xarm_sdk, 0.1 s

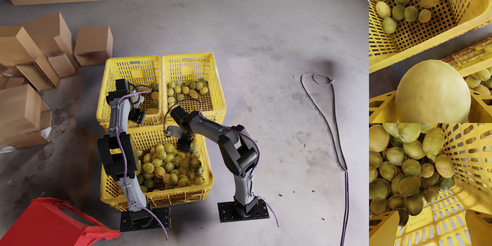R 327 15 257, 13 12 -98, 94 -33 8, 72. L 434 255 348, 30 4 -95, -38 -91 -15, 64. Camera -135 43 1158, 54 -3 -84, -8 -100 -1
right.set_servo_cartesian([327.2, 15.4, 257.3, 175.1, -9.1, 71.7])
right.set_gripper_position(654)
left.set_servo_cartesian([433.8, 254.6, 347.6, -170.8, -14.8, -24.9])
left.set_gripper_position(587)

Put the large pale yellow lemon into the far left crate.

right.set_servo_cartesian([311.6, 13.2, 229.6, 174.8, -5.6, 74.6])
right.set_gripper_position(664)
left.set_servo_cartesian([458.4, 265.7, 353.6, -170.4, -17.2, -21.9])
left.set_gripper_position(367)
